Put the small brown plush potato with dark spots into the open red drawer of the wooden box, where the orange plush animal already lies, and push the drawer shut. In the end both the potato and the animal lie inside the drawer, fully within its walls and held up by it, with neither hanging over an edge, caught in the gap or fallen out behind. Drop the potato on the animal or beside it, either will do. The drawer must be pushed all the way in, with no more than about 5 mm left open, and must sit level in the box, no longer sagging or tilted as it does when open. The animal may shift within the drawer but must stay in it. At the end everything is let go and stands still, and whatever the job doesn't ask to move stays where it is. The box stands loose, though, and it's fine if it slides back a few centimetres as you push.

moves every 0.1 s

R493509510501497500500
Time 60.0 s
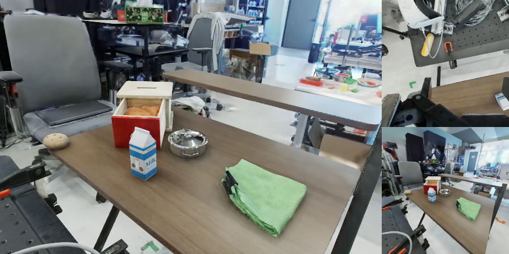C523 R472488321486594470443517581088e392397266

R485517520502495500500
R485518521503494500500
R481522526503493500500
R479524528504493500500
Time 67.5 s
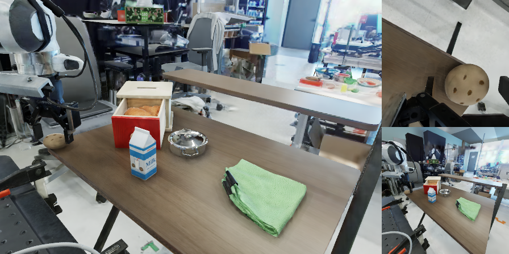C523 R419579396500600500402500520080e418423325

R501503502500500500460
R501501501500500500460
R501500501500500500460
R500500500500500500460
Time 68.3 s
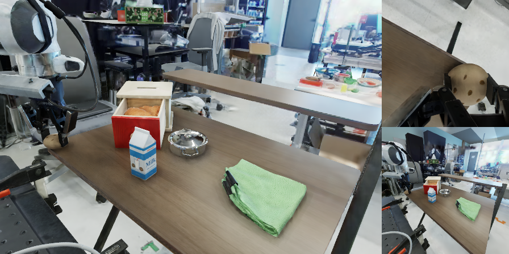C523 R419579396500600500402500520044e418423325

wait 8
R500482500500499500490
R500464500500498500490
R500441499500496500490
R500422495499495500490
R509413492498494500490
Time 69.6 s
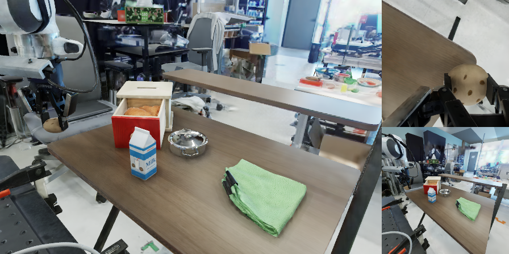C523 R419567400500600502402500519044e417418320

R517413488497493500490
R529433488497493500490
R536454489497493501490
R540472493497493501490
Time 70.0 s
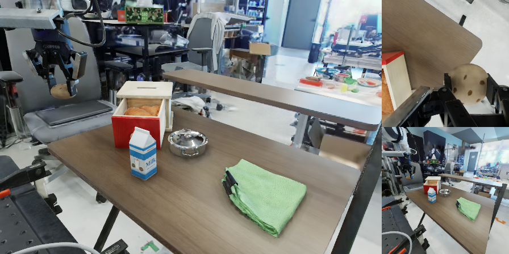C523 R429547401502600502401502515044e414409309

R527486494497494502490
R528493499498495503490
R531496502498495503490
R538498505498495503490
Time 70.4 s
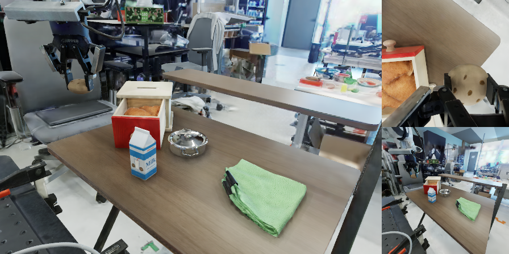C523 R439545401503600502401503512044e416409308

R532500505497495504490
R534502506497495504490
R535502508497495504490
R537502510498495504490
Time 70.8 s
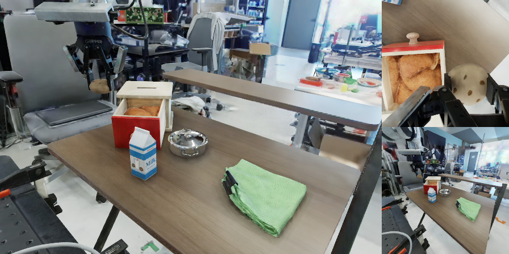C523 R451545403503600501401503510044e421412309

R532501508498495503490
R528504507498495503490
R523505506498495503490
R520506505498495503490
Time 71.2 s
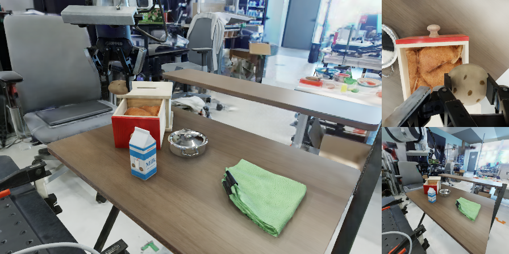C523 R460546406503600501400502508044e425415312

R518505504498495503490
R515504503498496503490
R512503502498496503490
R510502501498496502490
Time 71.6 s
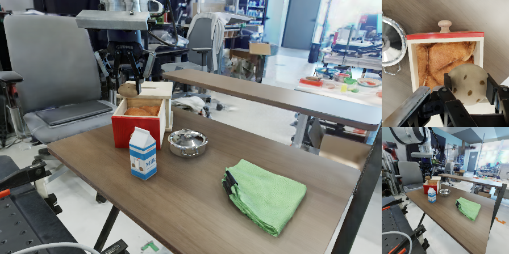C523 R465548407502600501400502507044e428418313

R509501501498496502490
R509501500498496502490
R509501500498496502490
R507500499498496502490
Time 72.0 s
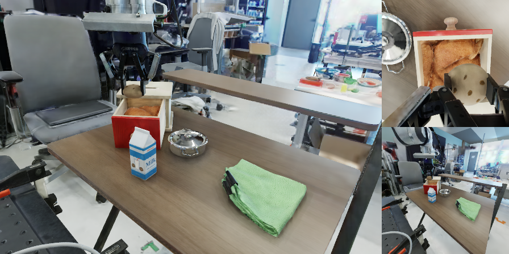C523 R468549408502600502400502507044e429419314

R505500498498496502490
R502499498498496502490
R501498497498496502490
R500498497498496502490
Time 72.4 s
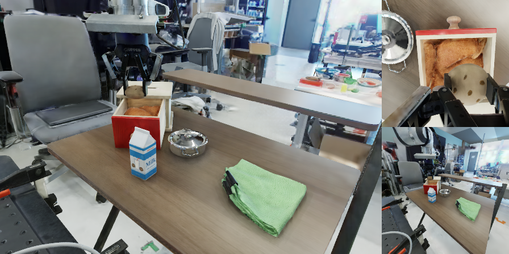C523 R469549408502600501400502506044e430420315

R500497497498496502490
R500498498498497502490
R499498499
R497499500
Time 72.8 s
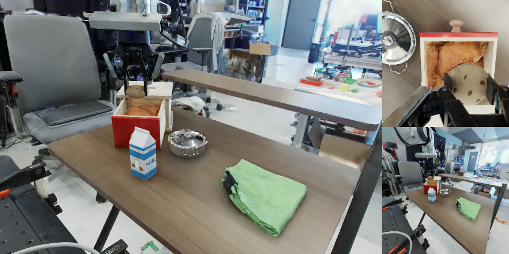C523 R469549407501600499400501503044e430420315

R497500501
R497501501
R498501501
hold
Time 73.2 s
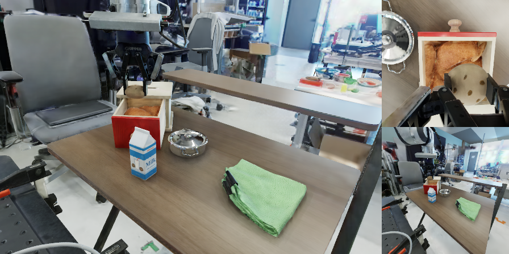C523 R469549408500600499400500503044e430420315

hold
hold
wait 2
R503508499
R507517499
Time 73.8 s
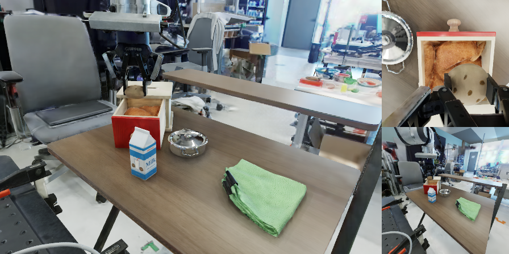C523 R469549407499600499400500503044e431421315

R507517499
R508521501
R508521502
R508520504502501498490
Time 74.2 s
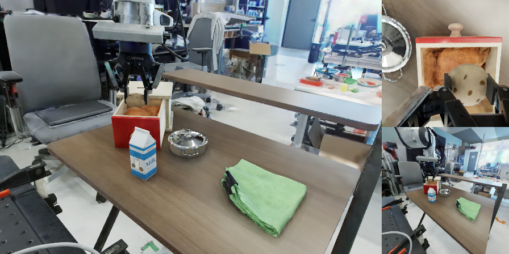C523 R469555406498600498400498504044e433423316

R507515504502500498490
R507513504502500497490
R506511504502500497490
R506511504502500497490
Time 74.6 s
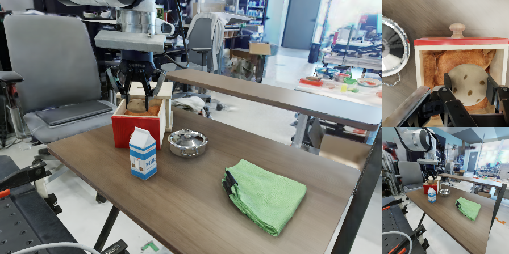C523 R469558406497600498400497504044e434425318

R506512504502500497490
R506513504502500496490
R506512504502499496490
R506509503502499496519
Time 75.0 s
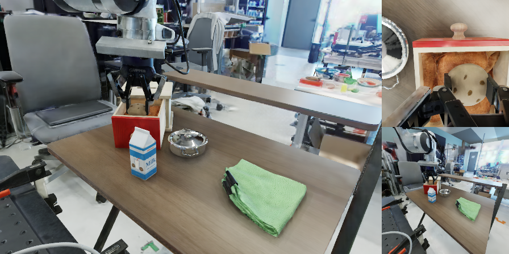C523 R470561406497600499400497504044e435426318

R505506503501500496519
R505503503501500496519
R505502504501500496512
R505502504501500496500
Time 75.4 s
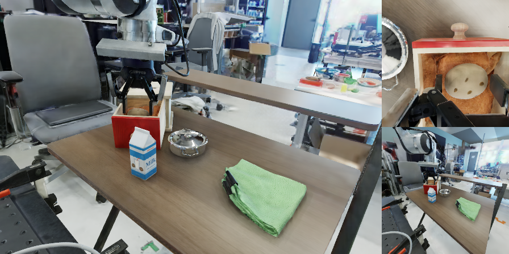C523 R470562407497600499400497504062e435427319

R505502503501500496500
R504502503501500497500
R502502502
hold
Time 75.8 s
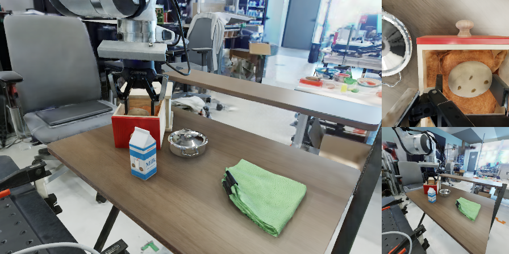C523 R471562407499600499400499503062e435427319

hold
hold
hold
hold
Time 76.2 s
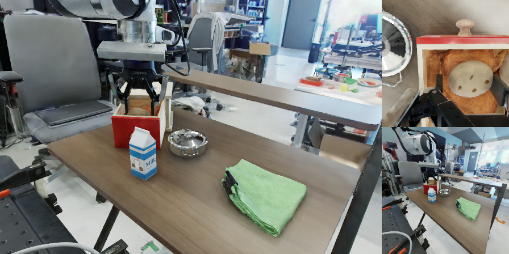C523 R471563408500600500400500504062e435427319

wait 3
R500483498504500500500
R500467497508500500500
R499458487512500500500
R495453474514500501500
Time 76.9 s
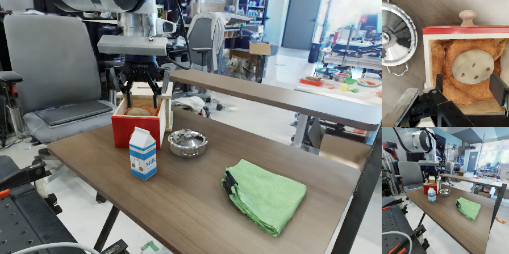C523 R473557409501600508400501505062e434424316

R493465457514498501487
R491478444513498500487
R490489443511497500490
R489499442511497500491
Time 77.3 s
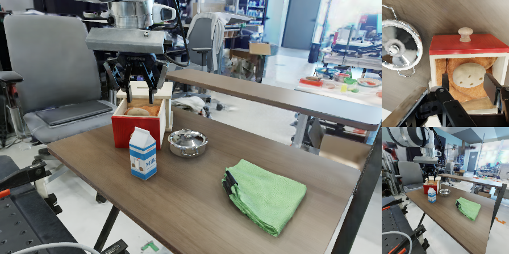C523 R473551399501598522400500506049e433415305

R489503443511497500491
R491503452509497499491
R494513465510498498500
R495522478511498498500
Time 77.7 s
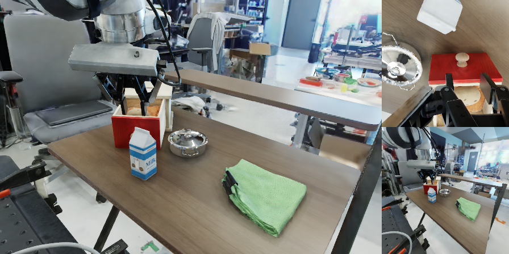C523 R471554388502595532400500506040e435413298

R495525492511498499500
R495528502509497500500
R498522510507497500500
R499515516505498500500
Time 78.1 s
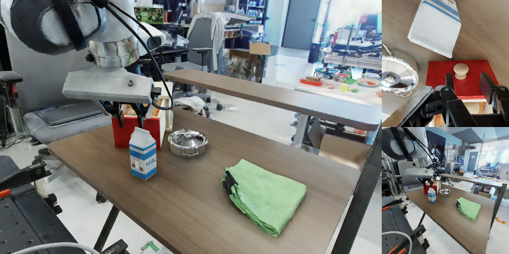C523 R470561387502592540400500506040e442417297

R501508518504498500500
R502505519504498499500
R503504518503498499500
R503505517503498499500
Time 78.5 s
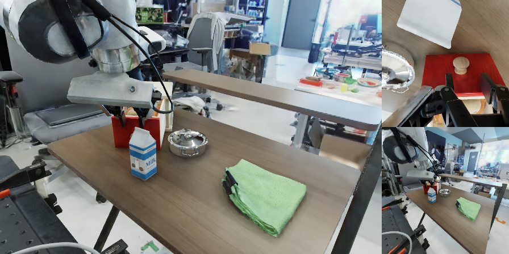C523 R470562391502590543400499506040e445421299

R503506517503498499500
R504506517503498499500
R504507518503498499500
R504507518503498499500
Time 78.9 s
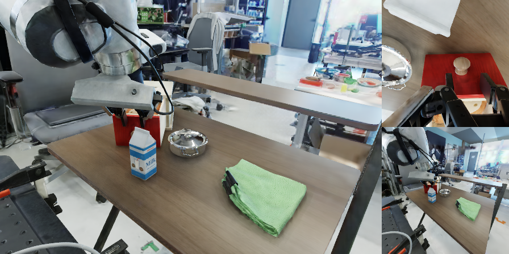C523 R470563395501590545400499506040e446423301

R505507519504498498500
R505506519504498498500
R505507519504498498500
R505507519503498498500
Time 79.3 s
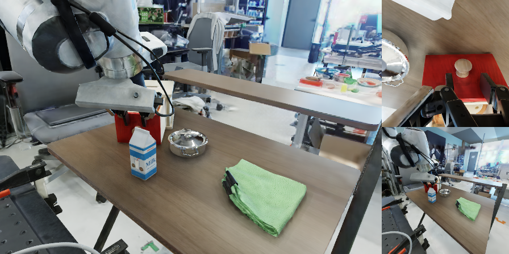C523 R470565399502588547400499506040e448426303

R505507519503497498500
R504506519503497498500
R504506520504498498500
R504506519504498498500
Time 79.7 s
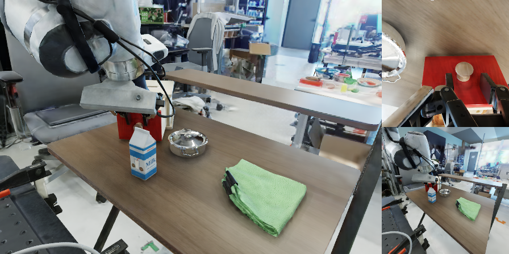C523 R470566404502587549400499506040e450429305

R504507519504498498500
R504507519503497498500
R505507520503497498500
R505506520504497498500
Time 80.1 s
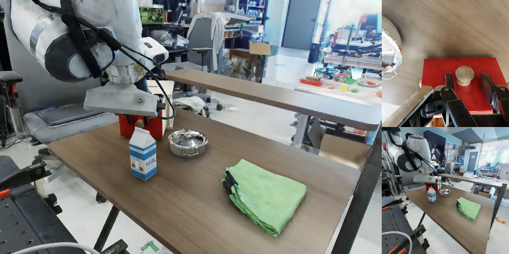C523 R470567408502586552400498506040e451432307

R505506520504498498500
R504507519504498498500
R504507520504498498500
R504506520503497498500
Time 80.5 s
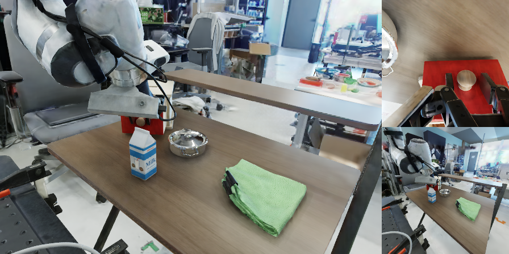C523 R470569412502584554400498506040e453435309

R504506520503497498500
R504505520503497498500
R504506520503497498500
R504506520503498498500
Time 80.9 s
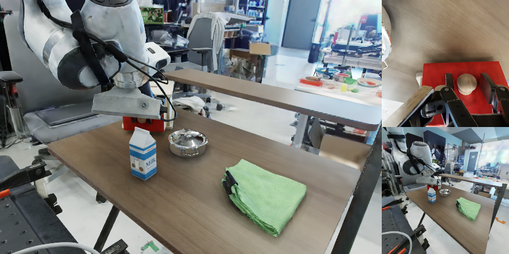C523 R471570416501583556400498506040e453438310

R504506520502498498500
R504506520502498497500
R504506519501498497500
R504506517501498498500
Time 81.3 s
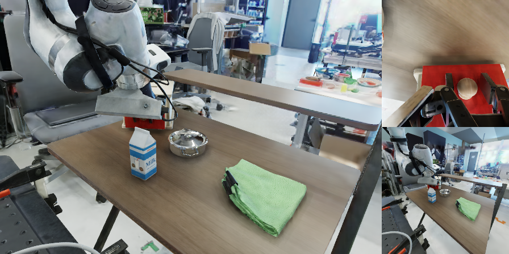C523 R471571420502582557400498505040e453441313

R504505515
R504505514
R504505513
R504505513
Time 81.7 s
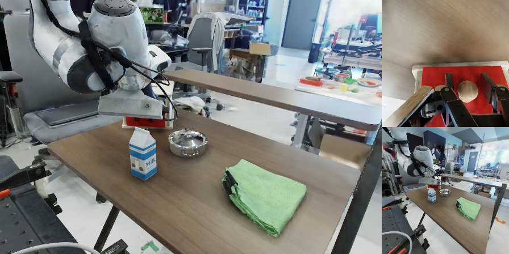C523 R471572423502582557400499505040e453442315

R504504511
R503503508
R503503505
R503502504
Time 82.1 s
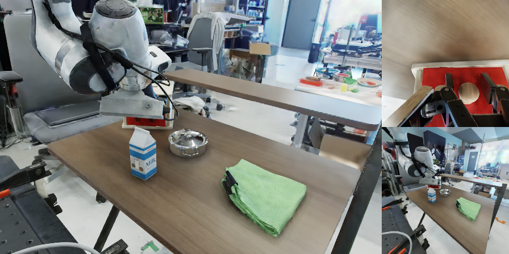C523 R471572425502582558400499505040e453443316

R502502504
R502502504
R502502504
R502501504
R502501504
R501500504
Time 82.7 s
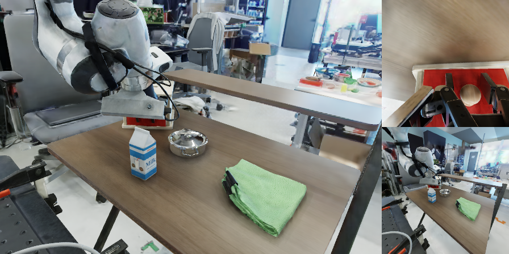C523 R472573425502582557400499504040e453444316

R501500504
R500499504
R500499504
R500492491
R499485478
R499469463493499500500
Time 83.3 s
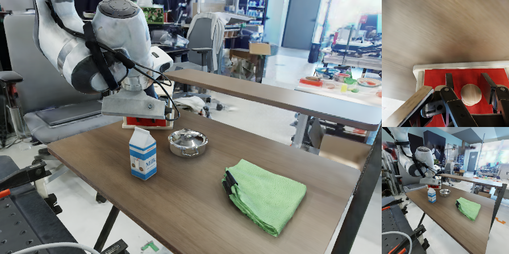C523 R472572424502582557400499505040e452442315

R498454448486499500500
R495439439478499500540
R493446447481500499540
R492440445479502499540
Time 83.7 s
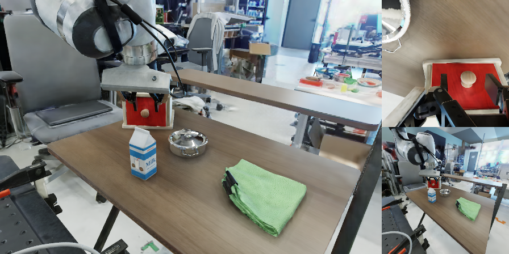C523 R473560416500589545400499501056e444428311

R490459454485502499536
R492477461489503500527
R494491468493503500518
R495501473495503501508
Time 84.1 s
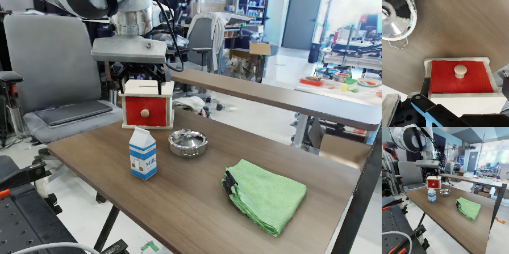C523 R472551411501593537400501501088e434418308

R496504477496503501500
R496503480497503501500
R497500484498503501500
R498497489
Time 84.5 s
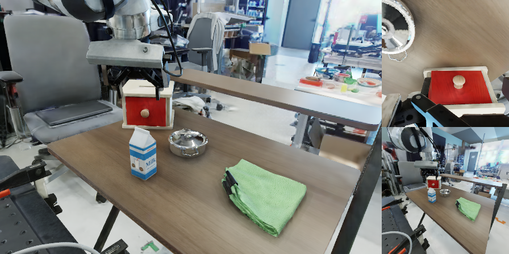C523 R471553406501594534400500503087e434417308

R499495494
R500496497
hold
hold
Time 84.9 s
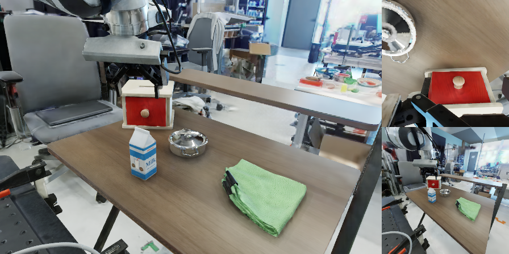C523 R471551405502594534400500504087e433416306

R500502502
R499502503
R499502503
R499502503
